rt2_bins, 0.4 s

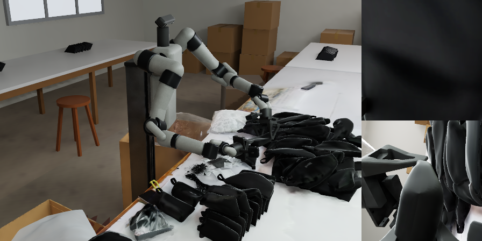R 502 -190 180, 63 78 3, 15 -8 -99, 21. L 553 -99 172, 11 -50 -86, -70 58 -42, 75. Base. Camera 589 -1800 861, -24 91 -34, 97 25 0

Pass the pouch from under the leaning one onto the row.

0 128 128 128 128 128 128 255 128 128 128 128 128 128 0 128 128 128
